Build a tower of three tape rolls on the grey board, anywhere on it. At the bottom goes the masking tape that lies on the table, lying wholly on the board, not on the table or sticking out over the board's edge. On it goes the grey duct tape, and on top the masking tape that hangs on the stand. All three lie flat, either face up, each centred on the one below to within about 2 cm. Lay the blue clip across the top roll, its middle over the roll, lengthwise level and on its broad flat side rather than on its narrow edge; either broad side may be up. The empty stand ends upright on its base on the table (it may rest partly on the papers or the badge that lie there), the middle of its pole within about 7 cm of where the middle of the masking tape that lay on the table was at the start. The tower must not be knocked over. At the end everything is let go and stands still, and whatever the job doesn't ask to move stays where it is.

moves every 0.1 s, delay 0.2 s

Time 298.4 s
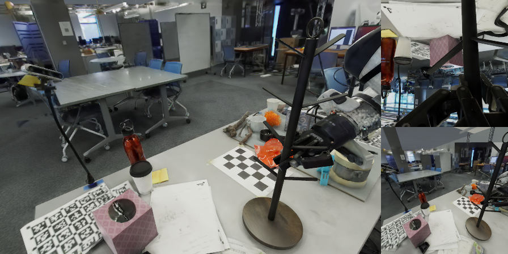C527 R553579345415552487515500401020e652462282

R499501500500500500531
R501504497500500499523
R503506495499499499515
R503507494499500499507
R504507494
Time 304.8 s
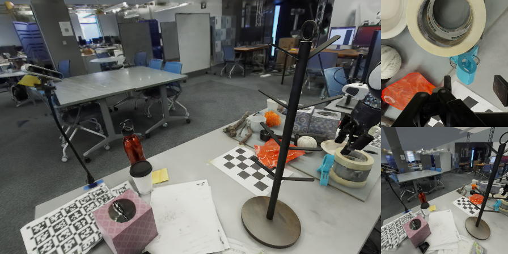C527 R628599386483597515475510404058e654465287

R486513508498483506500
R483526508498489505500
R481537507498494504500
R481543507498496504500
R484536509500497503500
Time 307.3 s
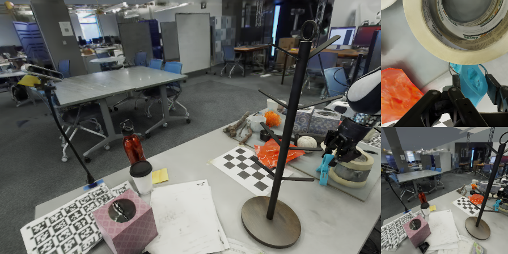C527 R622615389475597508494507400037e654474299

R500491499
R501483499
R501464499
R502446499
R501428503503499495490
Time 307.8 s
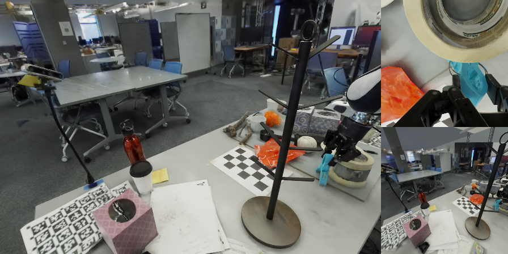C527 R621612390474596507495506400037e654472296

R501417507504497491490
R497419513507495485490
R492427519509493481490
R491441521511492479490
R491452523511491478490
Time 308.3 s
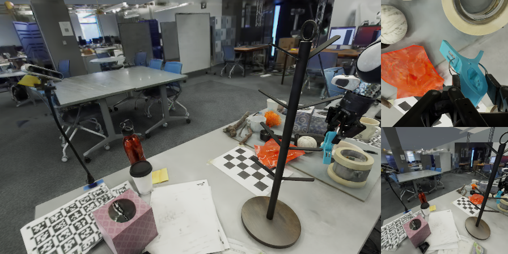C527 R620586396486598513505513401037e653466288

R496464520511491478490
R500471517512491477490
R504479511512491477490
R506485505512491477490
R508493498512490478490
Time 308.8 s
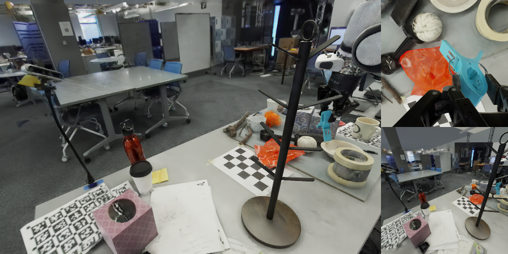C527 R619575403509597525522522405037e649464284

R511500492513490479490
R513507485513489479490
R513511481513489480490
R512512478513488481490
R510512477513488482490
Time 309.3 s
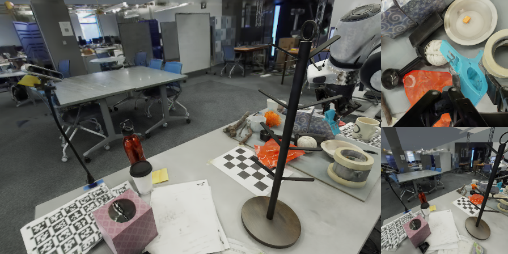C527 R625576403533585540543524413037e645464282

R510512476513487483490
R509512476512487484490
R510512475512487483490
R511512475512488482490
R510513476512488482490
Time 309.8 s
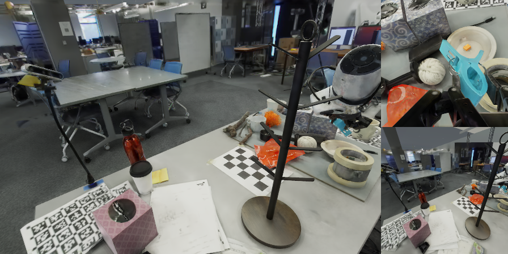C527 R631582398547567558562522425037e641464280

R509514477512487482490
R509516478512487481490
R510517478511487481490
R510517478511487481490
R510517479511487481490
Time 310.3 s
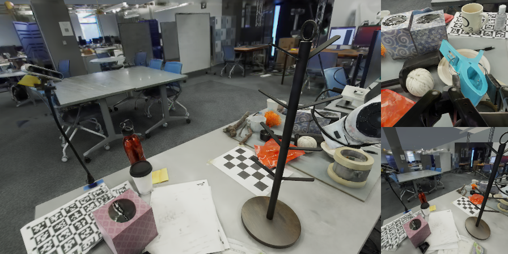C527 R637587392552544573577512438037e636466280

R506520482509489486490
R503521486507491491490
R499520490505494496490
R498517493504495498490
R497513494503496499490
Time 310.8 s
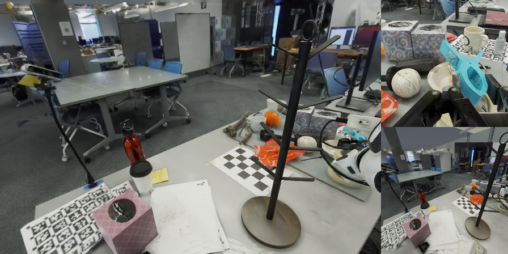C527 R642594387551525582585501447037e628471282

R496511496503496500490
R495511496502496500490
R495511497502496500490
R494511497502496500490
R493509497502496501490
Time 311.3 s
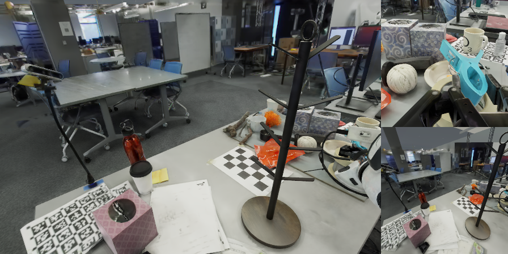C527 R643599386551522584586498449037e624475285

R493507497502496502490
R492504497502496503490
R492502497501497503490
R493501497501497503490
R493501497501497503490
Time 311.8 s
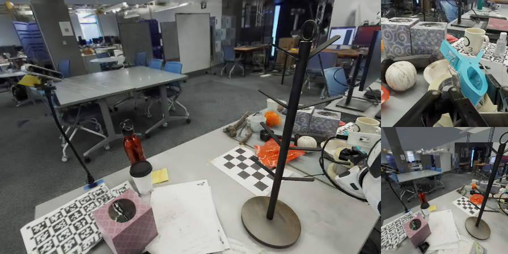C527 R643600386550520584586498450037e623477285

R494501497501498502490
R497502496
R500502496
R502501497
R503500499
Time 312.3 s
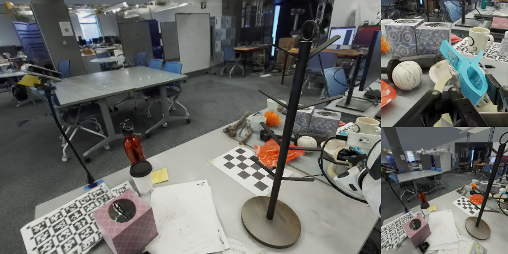C527 R641601386547520586588500452037e622477285

R502499500
hold
hold
hold
hold
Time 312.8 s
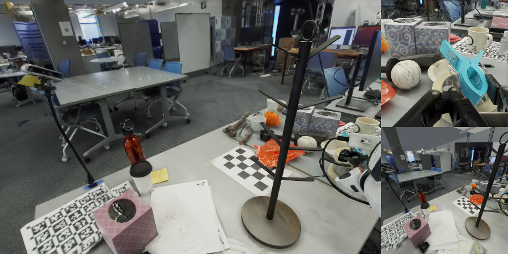C527 R641601385547520586588499452037e622477285

R499503499496500496490
R498507499492500493490
R498510498490500490490
R498512498489500489490
R498511499490501491490
R498511500491502492490
R498509501493502494490
R497508502495502496490
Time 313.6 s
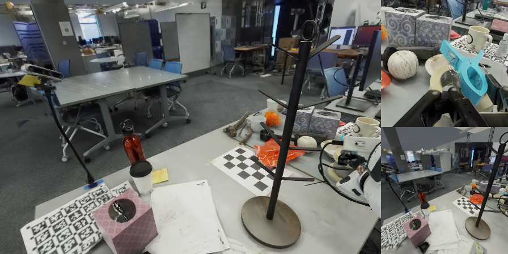C527 R641603384548523585588486454037e622477285

R497507502496502497490
R498507502496502498490
R498507502496502498490
R498506502497502499490
R498505502498502499517
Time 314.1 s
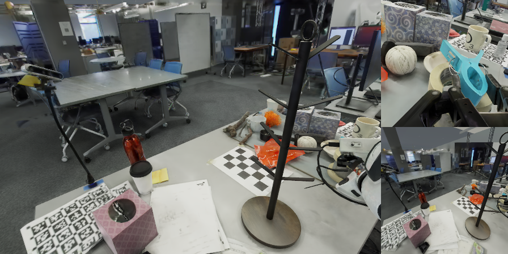C527 R641604384549524584587482454037e621478285

R499504501499501499517
R499503501499501500517
R500502500499500500511
hold
hold
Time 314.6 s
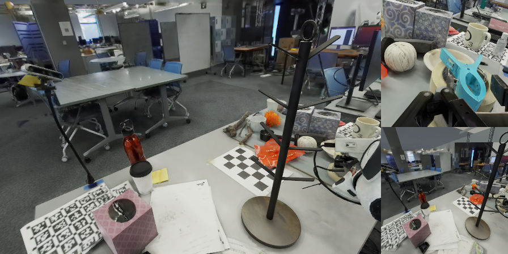C527 R640605385551524583586480453054e620479286

hold
hold
hold
hold
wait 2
R496486495
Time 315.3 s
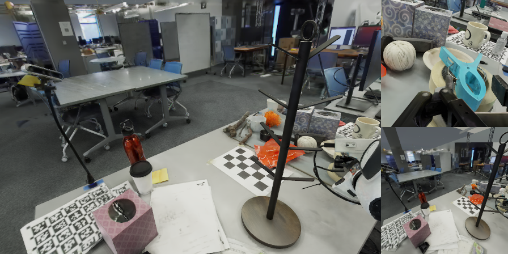C527 R641605385551525582586480453054e621478285

R494473491
R491454485500500500533
R490437478500500500533
R493424478501500500530
R496416478501500500521
R502436481501501500513
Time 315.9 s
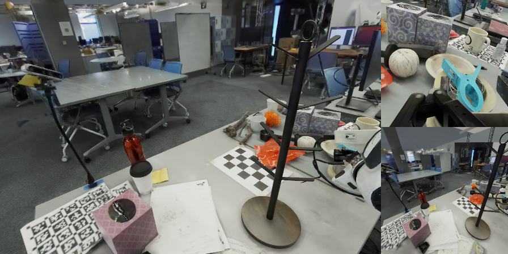C527 R637593384550525583587480454074e627471280

R506459483501501500505
R507481485
R507494487
R505498491
R504498493
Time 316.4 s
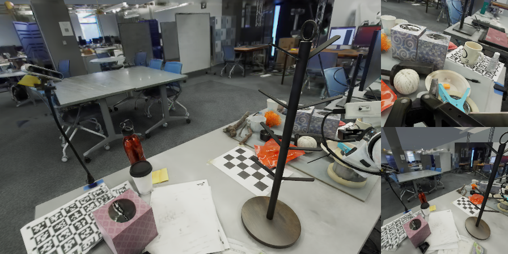C527 R636578381549526583587481454087e638461271

R502497495
R501497496
R500497498
R500498499
hold
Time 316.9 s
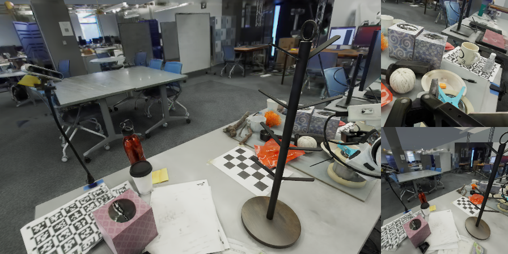C527 R637578379550524583586479454087e638460270

hold
hold
hold
hold
hold
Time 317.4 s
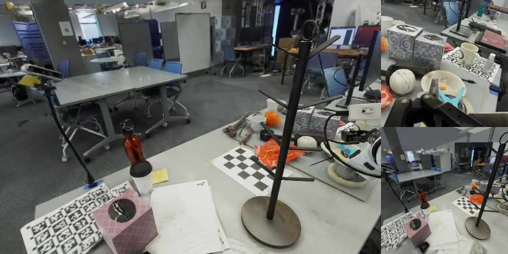C527 R637577379550524583586480453087e638460270

hold
hold
hold
hold
hold
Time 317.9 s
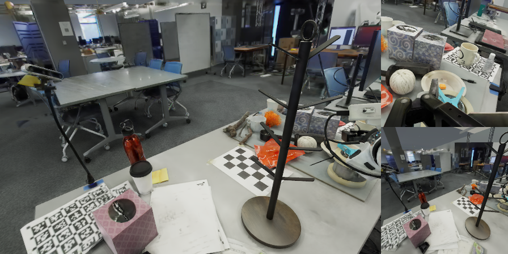C527 R637577379550524583586481453087e638460270

hold
hold
hold
hold
hold
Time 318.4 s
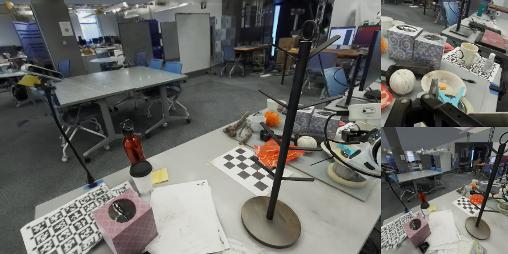C527 R637577379550524583586481453087e638460270

hold
hold
hold
hold
hold
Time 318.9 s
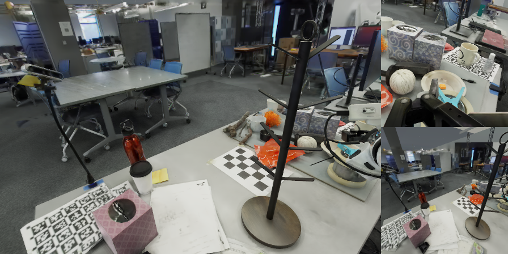C527 R637577379550524583586481453087e638460270

done
